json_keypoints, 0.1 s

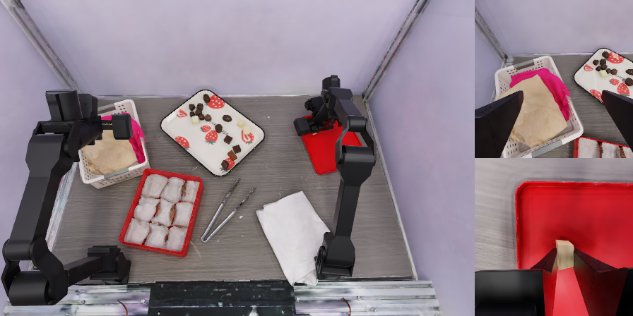R 489 -344 22, 19 5 -98, 26 -97 0, 13. L 353 309 284, 76 2 -65, 0 -100 -3, 86. Camera -115 -48 920, 48 0 -88, -1 -100 0
{"right": {"points": [466.3, -350.4, 139.5, 485.0, -328.5, 21.9, 493.4, -360.3, 21.9]}, "left": {"points": [262.6, 306.8, 362.4, 353.4, 255.9, 282.7, 353.5, 361.6, 285.5]}}

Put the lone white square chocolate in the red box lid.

{"right": {"points": [466.3, -350.4, 139.5, 485.7, -331.0, 21.8, 492.8, -357.7, 21.8]}, "left": {"points": [262.4, 306.8, 362.4, 353.3, 255.7, 282.8, 353.4, 361.6, 285.5]}}
